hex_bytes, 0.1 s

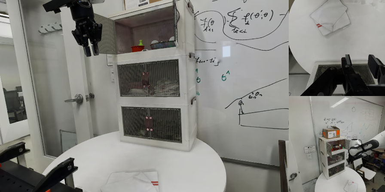R -188 -75 625, 10 99 11, -87 3 49, 35. Camera 477, -1 16 99, 100 7 0

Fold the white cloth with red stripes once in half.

7FA7D48887FB8097D999A
